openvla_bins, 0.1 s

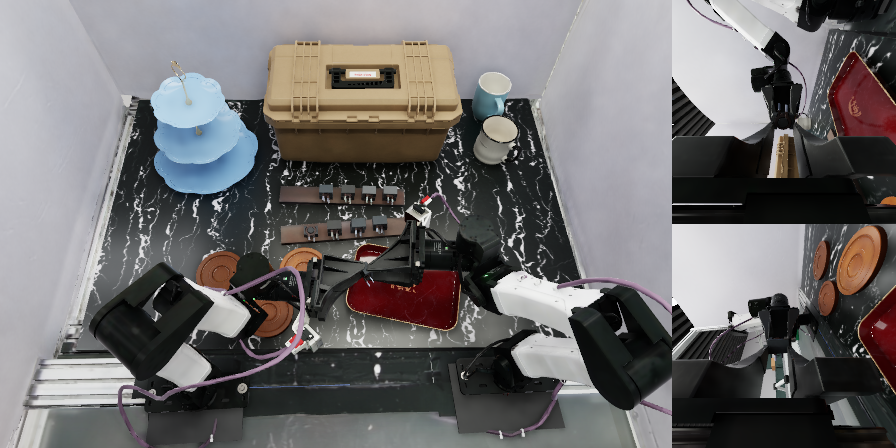R 72 81 835, -99 -4 14, 10 52 85, 30. L 39 91 831, 99 6 -10, 6 51 86, 30. Camera 946, 0 -49 -87

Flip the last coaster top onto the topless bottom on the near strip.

128 128 128 128 128 128 57 128 128 128 128 128 128 138
